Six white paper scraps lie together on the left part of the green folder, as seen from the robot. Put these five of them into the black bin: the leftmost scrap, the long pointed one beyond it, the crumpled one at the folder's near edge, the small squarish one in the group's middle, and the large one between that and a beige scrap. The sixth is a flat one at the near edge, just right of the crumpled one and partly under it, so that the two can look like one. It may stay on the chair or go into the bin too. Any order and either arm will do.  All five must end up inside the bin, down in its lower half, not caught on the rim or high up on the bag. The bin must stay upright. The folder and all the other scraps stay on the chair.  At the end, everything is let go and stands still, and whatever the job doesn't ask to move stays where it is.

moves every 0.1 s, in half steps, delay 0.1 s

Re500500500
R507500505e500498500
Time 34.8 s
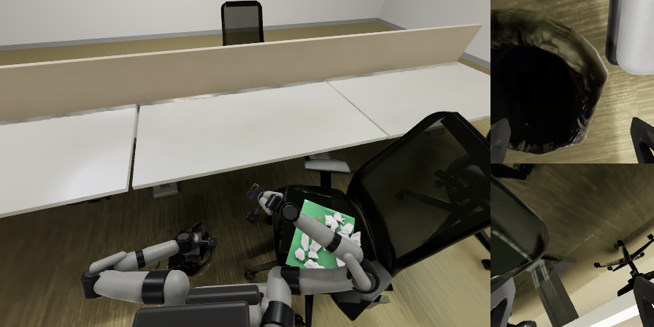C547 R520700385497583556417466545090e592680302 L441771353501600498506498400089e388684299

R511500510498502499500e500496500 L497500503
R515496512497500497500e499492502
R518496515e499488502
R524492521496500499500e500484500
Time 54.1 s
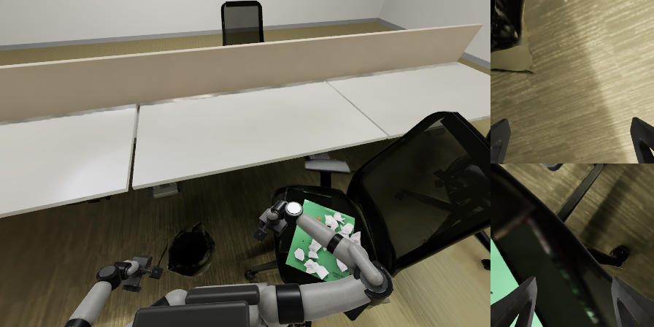C547 R534725358506600495425508565056e584657289 L392755320501600500489500401089e403660242

R566484455499504497500
R564484457499506497500
R561488453
R562492450497504497500
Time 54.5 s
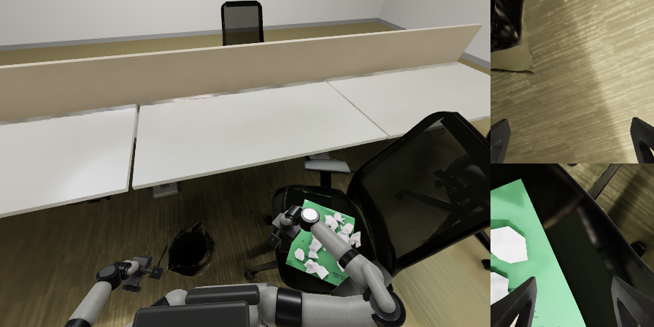C547 R546723350507600494426509567056e584656275 L392755320501600500489500401089e403660242

R560494449
R536492470
R531496473
R530498468499502497500
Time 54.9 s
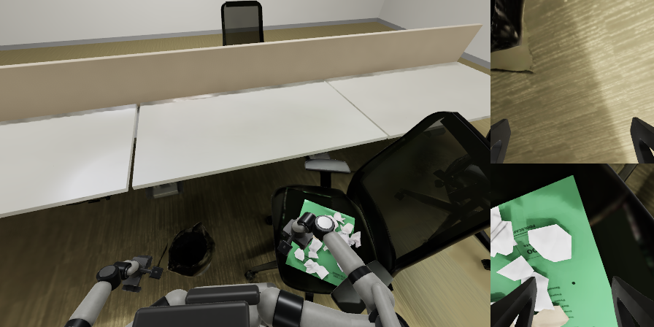C547 R555722343508599493428510568056e583657264 L392755320501600500489500401089e403660242

R533500465
R524496474
R512506485
R506514494e502512494
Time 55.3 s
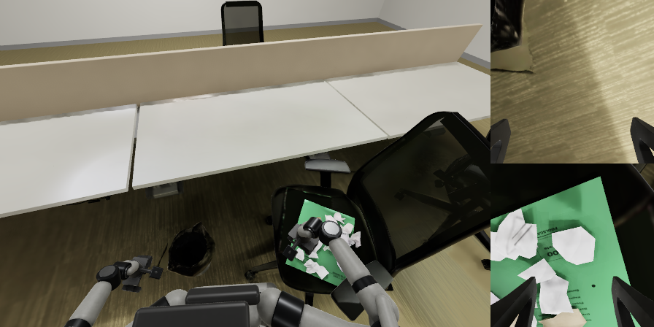C547 R560723338508599492429511569056e581657259 L392755320501600500489500401089e403660242

R502516494e503512499
R502506505
R502502507
R499510502
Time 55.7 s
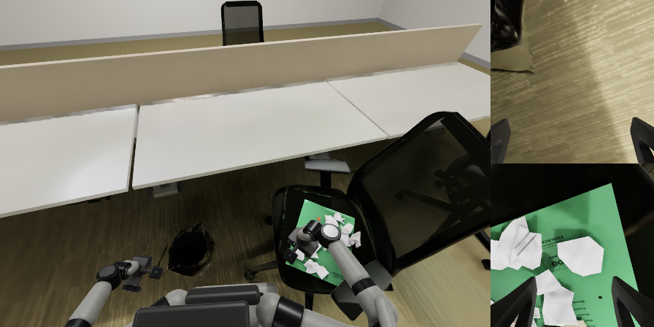C547 R560726337509599491429512569056e582659258 L392755320501600500489500401089e403660242

R498512499
R498508499
hold
hold
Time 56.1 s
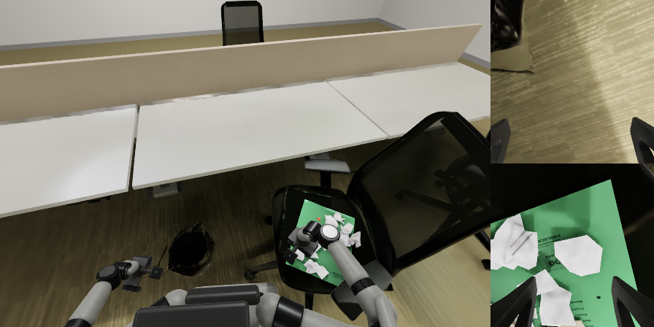C547 R561727337509599492428512569056e582659258 L392755320501600500489500401089e403660242

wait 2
R501524498500496500500
R501546496500490500500
R498554493497490501500
R497544497500494500500
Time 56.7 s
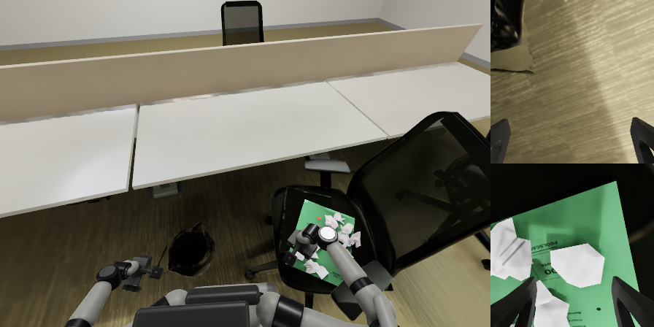C547 R561733337510599493427512567056e582659259 L392755320501600500489500401089e403660242

R498534499
R499524497
R500512500
R500508500
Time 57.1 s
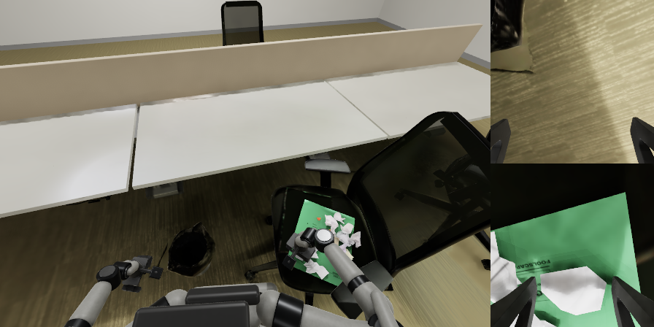C547 R561740337510599493425512565056e582659262 L392755320501600500489500401089e403660242

R500504500497500501460
R499502497497500501460
R501500498498500499460
R501500498500500500460
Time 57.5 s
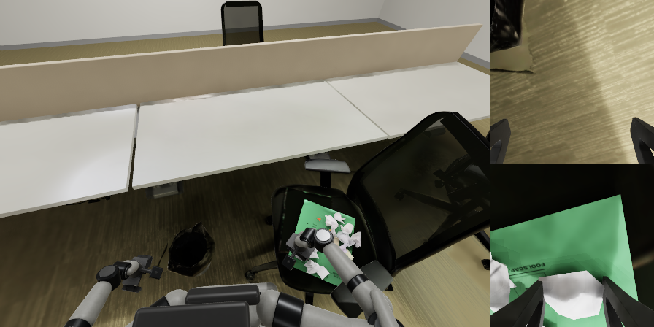C547 R560740337510599493425512565042e583659262 L392755320501600500489500401089e403660242

R501500498500500500460
hold
R499474497
R501448498
R504430501
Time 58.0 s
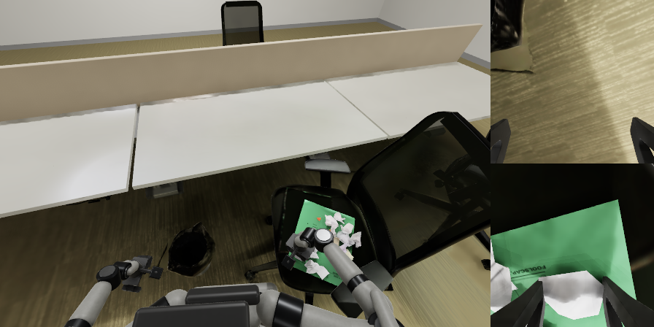C547 R560737337509599491425512565042e582659261 L392755320501600500489500401089e403660242

R504424501
R504454501
R504482501
R503498497
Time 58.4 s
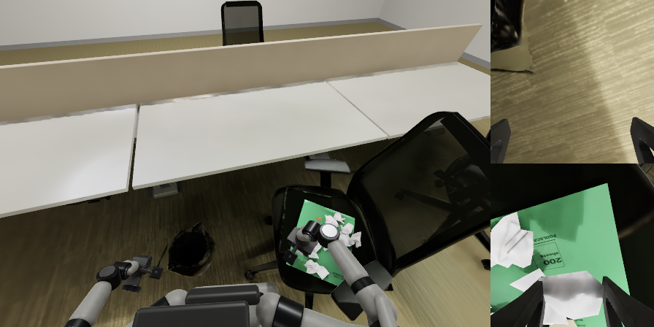C547 R560727338509599493425511565042e582659259 L392755320501600500489500401089e403660242

R503498497
R503498497
R503498497
hold
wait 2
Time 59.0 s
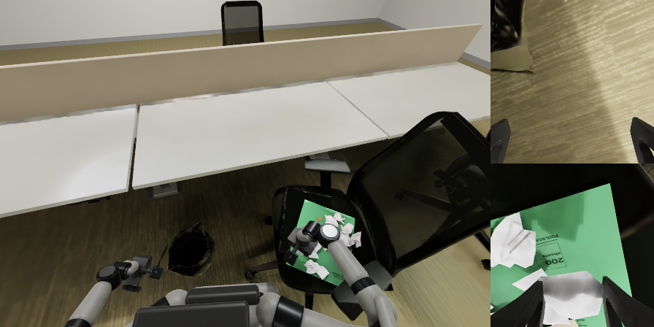C547 R560727337509599493425512565042e582659259 L392755320501600500489500401089e403660242

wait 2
R476500515
R453500530
R436502539499498502490
R426504538501494503490
R432508536
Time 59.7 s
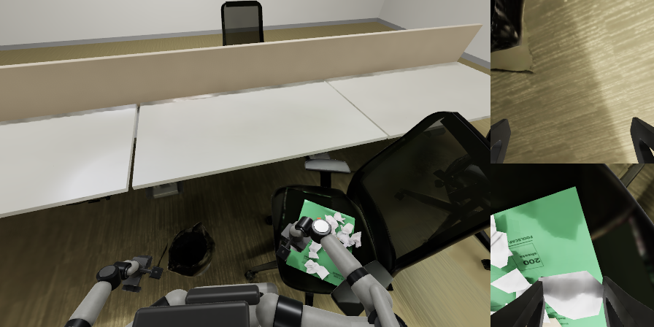C547 R553727342509599493426512566042e583658266 L392755320501600500489500401089e403660242

R429510535
R427512534
R426514529502496505490
R426516529502496505490
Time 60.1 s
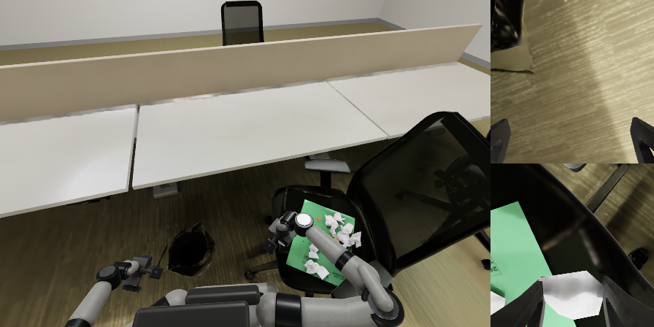C547 R539729349509599493425511565042e583656280 L392755320501600500489500401089e403660242

R424518529
R426518525e479490571
R426520523e474490567
R428518530506498502490
